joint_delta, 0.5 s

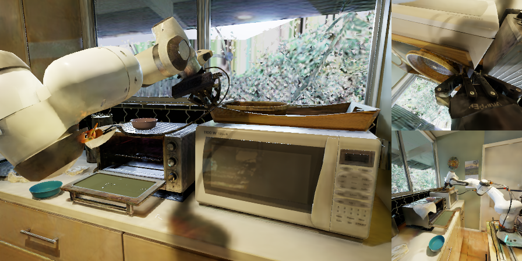R joints -54 59 88 -58 -80 113 -3, 833 -240 355, 59 -22 -78, -8 94 -33, 16. Camera 27 -604 434, 86 47 -18, 48 -88 -1

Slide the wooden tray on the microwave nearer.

R510497501517501493494484
